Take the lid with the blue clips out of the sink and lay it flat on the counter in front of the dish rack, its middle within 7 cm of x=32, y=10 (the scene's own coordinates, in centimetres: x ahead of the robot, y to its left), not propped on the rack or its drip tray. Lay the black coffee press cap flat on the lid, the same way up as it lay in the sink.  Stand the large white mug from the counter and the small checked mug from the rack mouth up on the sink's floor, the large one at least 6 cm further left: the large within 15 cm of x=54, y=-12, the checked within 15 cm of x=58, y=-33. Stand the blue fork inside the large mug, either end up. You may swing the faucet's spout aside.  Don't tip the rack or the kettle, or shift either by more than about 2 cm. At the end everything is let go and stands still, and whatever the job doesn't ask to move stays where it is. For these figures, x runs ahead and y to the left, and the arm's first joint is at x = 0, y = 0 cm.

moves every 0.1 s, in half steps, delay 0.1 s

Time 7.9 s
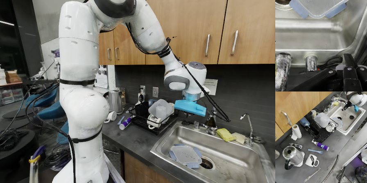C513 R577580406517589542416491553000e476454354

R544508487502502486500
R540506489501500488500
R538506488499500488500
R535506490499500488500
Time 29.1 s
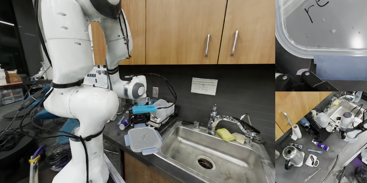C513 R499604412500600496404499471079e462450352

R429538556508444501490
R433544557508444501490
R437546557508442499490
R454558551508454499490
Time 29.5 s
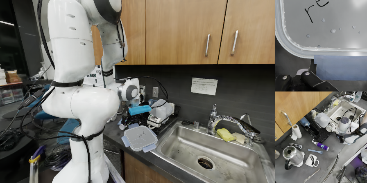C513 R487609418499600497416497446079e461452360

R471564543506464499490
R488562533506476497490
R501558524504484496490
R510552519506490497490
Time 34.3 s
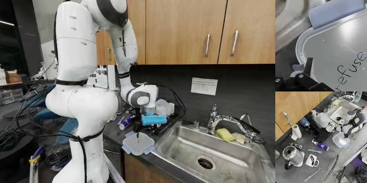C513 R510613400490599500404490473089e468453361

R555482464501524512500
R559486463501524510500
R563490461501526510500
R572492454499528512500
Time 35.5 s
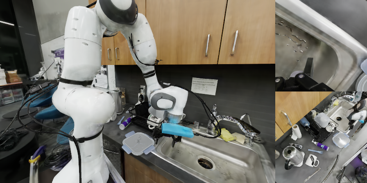C513 R537613380484599505402483509089e479457362

R573518464497514506500
R577522463497514506500
R581524465496514504500
R589528464496514504500
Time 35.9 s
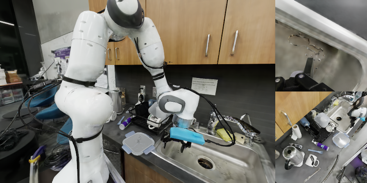C513 R547615374484599506403483518089e485460365

R574526472498510504500
R576530473498508504500
R579536475498508502500
R588540474498508502500
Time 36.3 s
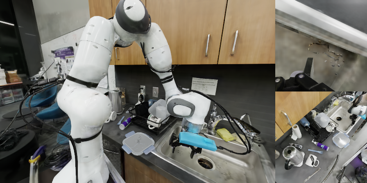C513 R557618369486599505404485524089e491465368

R573536480498506502500
R575540481498506502500
R579542481498506500500
R587546480498506500500
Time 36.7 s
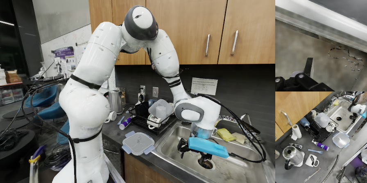C513 R567623364488599504405487528089e498471370

R574540485
R577542483500502500500
R581544483500504498500
R589548480498504498500
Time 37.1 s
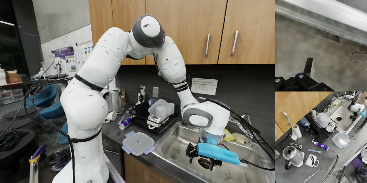C513 R578628360491600503405490531089e505478371

R574542485
R577544483498502498500
R581548483500504498500
R589550480500504496500
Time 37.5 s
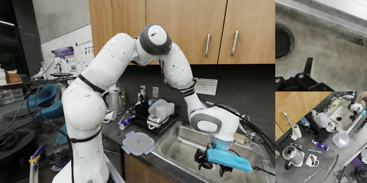C513 R587632357493600502406493533089e511484371

R576544485
R579546483498504498500
R578546485498504498500
R578546487
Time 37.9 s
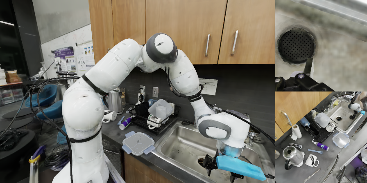C513 R598638352497600501406497535089e517493370

R572544490500506500500
R553536496
R544532499500506502500
R538526502502506502500
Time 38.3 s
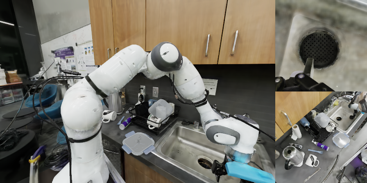C513 R606642349499600500406499535089e521499369

R536524502502506502500
R532522504502506502500
R528522503502506502500
R526520503502506502500
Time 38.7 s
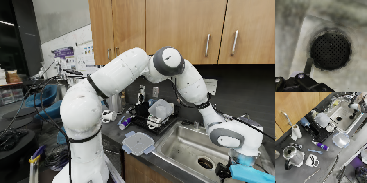C513 R610644348501600500407501536089e523504368

R524520505502506502500
R524520505502506504500
R521518507502506504500
R515516508502506504500
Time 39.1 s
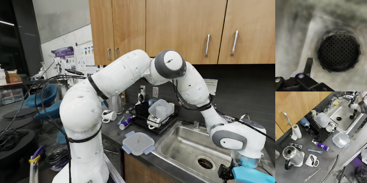C513 R613645347502600500407502537089e524506367

R511514509502504504500
R505512509502504504500
R505510511502504504500
R503510510502504504500
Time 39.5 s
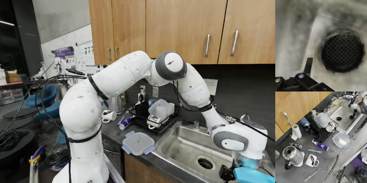C513 R614646347502600499407502537089e524507367

R503510510502504504500
R503508508
R504506504
R502504500
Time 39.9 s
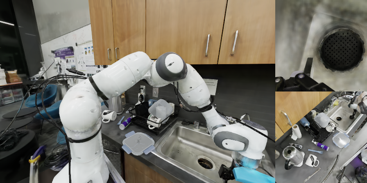C513 R614647348500600500408500539089e525508367

hold
hold
hold
hold
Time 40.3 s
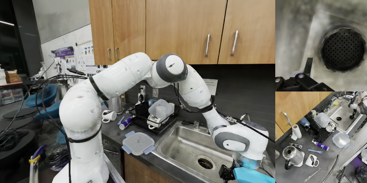C513 R615647348500600500408500539089e525509367

hold
hold
hold
hold
hold
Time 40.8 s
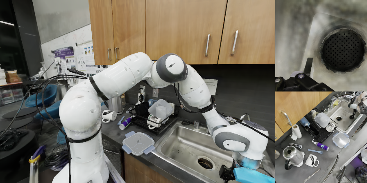C513 R614647348500600500408500539089e525509366

R500520502
R500542504
R502562502
R506574499
R511566495
R515554496
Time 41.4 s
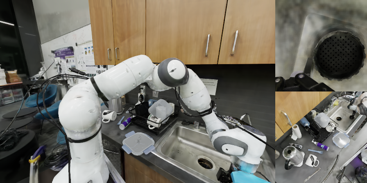C513 R612655349497600501408497539089e526514366

R519534496497500494500
R519518496497500494500
R516510498499500494500
R513510495
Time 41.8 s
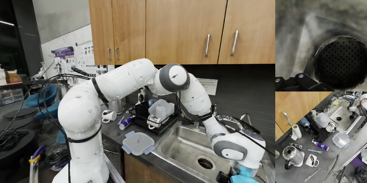C513 R613658349497600501408497539089e527517365

R511510495
R511508495
R510508497498500496460
R506506499498500496460
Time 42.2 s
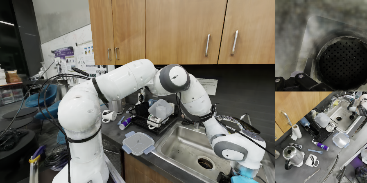C513 R614659349498600501408498539087e527518365

R504504500498500498460
R502502500500500498460
R500500500500500500460
R500502502500500500460
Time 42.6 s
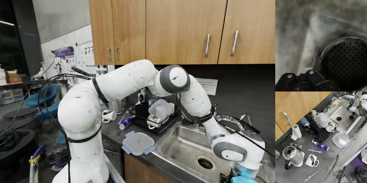C513 R615659349500600500408500539072e527519365

R498502502500500500460
R500500502
R500500502
R500500502
R498500502
R500484500
R500468502
R498450502
R498432500
R494436499
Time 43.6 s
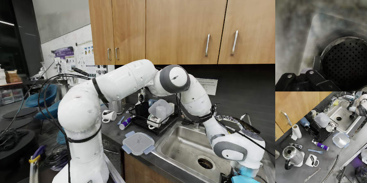C513 R616658349500600500408500539072e527518365

R484448496
R474464495
R471474493497500506490
R471476493497500506490
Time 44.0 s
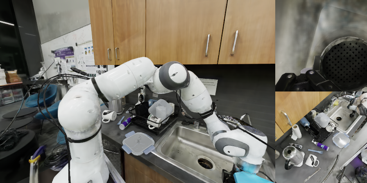C513 R618654350502600501408502539072e527515365

R473476493497500506490
R476476495
R480482496
R484490496
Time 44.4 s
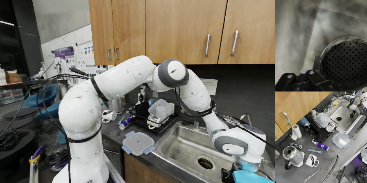C513 R616651349501600500408501539072e526513366

R490498497
R496502498
R502504498
R504504500
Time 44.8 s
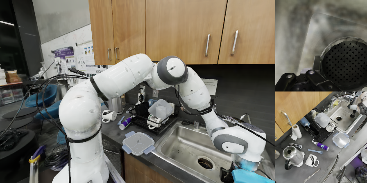C513 R614650349500600500408500539072e525511366

R506504501
R506504501
R506504501
R506504501
R506504501
R506504501
R506504501
R486492512502494500490
R465480526504490500490
R441468539504486502490
R420454549506480503490
R414446550506478501490
